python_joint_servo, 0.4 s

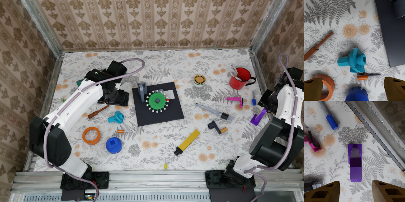R joints -34 87 71 -59 1 8, 269 -479 144, 20 -17 -97, -64 -77 0, 34. L joints -30 90 80 -67 -9 -20, 301 177 165, 25 3 -97, -10 -99 -6, 67. Camera -161 0 965, 50 2 -87, 0 -100 -2
right.servo_j([-0.599, 1.517, 1.237, -1.022, 0.025, 0.132])
right.gripper.move(0.034)
left.servo_j([-0.529, 1.578, 1.394, -1.161, -0.151, -0.345])
left.gripper.move(0.067)

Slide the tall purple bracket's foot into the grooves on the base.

right.servo_j([-0.600, 1.517, 1.237, -1.022, 0.025, 0.132])
right.gripper.move(0.035)
left.servo_j([-0.426, 1.440, 1.273, -1.114, -0.072, -0.177])
